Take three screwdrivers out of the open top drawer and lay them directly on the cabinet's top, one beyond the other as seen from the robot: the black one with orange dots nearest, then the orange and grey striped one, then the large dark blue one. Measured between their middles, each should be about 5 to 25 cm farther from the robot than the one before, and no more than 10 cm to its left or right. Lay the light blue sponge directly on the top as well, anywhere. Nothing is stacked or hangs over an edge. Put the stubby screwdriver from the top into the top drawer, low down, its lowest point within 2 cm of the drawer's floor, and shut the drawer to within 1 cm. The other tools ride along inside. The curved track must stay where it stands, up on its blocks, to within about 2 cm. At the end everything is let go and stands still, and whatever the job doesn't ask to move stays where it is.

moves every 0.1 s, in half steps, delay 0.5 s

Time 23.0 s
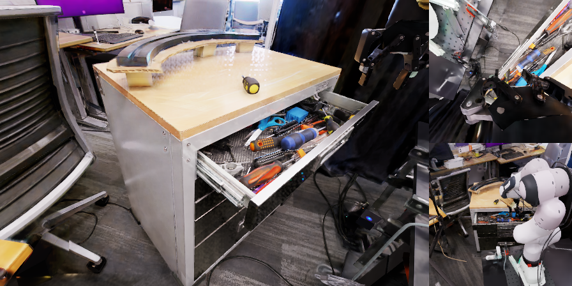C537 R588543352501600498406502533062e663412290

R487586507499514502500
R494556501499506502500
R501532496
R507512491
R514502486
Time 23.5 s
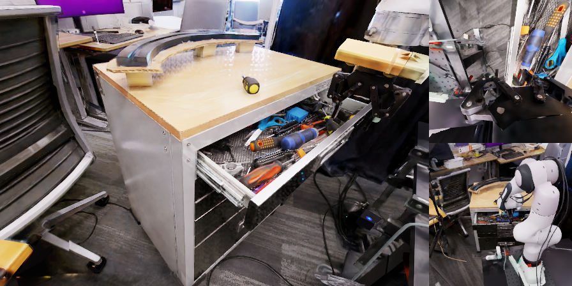C537 R583565352501600500432500573062e648413306

R523498477
R531496468
R544494451
R561494433
R570494425
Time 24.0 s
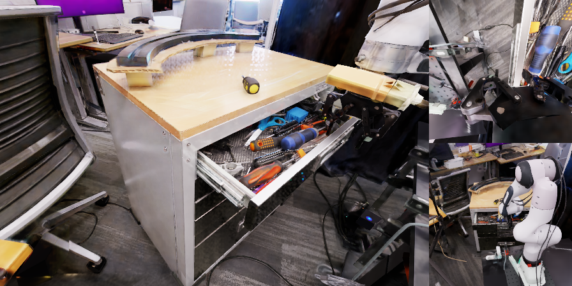C537 R584572350501600499433501575062e643416315

R571492424
R557492441
R540492460
R522492479
R512492492
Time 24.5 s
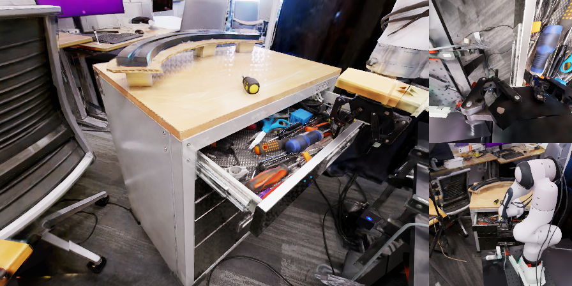C537 R588573344499600499435500576063e644415311

R507492495
R505494497
R505494497
R505496497
R505498497
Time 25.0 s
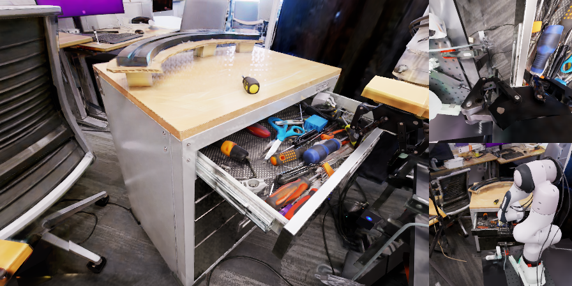C537 R594572337501600499435501576063e647413304

R505500497
R504500495
R502502497
hold
R494484508
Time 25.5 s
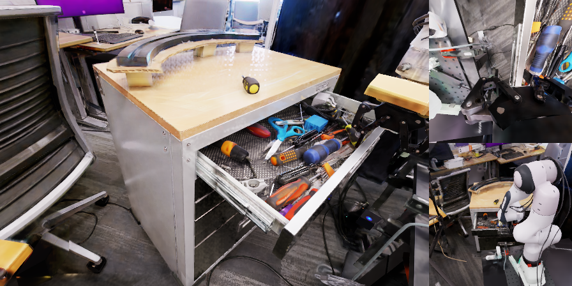C537 R594572337499600500434500575063e648413303

R486466517
R470446553
R456428590
R446444641
R448468678
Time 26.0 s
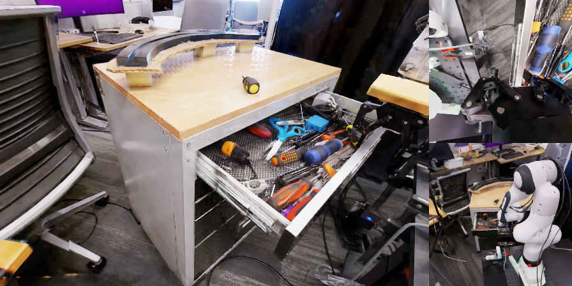C537 R595571337500600500434499575063e649412301

R454496699497498498500
R458520704494498498500
R463532672492498497500
R468536640492498497500
R477532594494498495500
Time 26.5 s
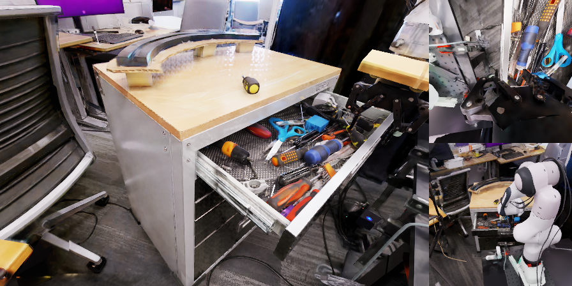C537 R589561350498600502434497575063e651412302

R487524561495500496500
R495516542
R501510537
R503506535
R504506534
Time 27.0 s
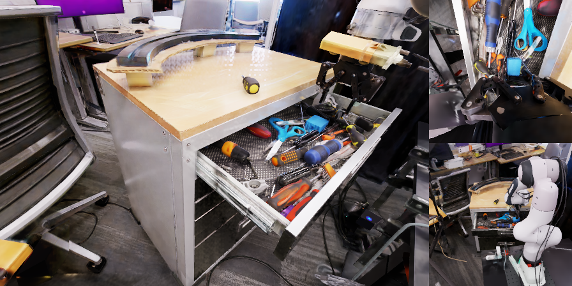C537 R584562376498600501433498574063e646415316

R504508531
R503508522
R501508511
R499504502
hold
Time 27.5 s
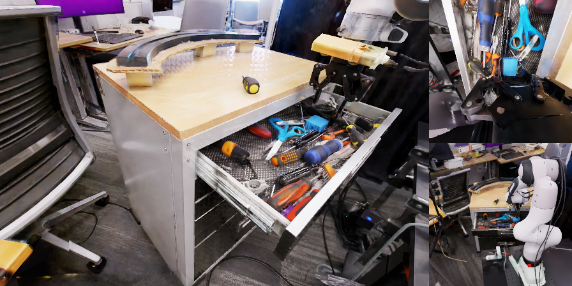C537 R582563378499600500433499574063e644417321

R498496496
R498496496
R498496496
R499496494
R501496496
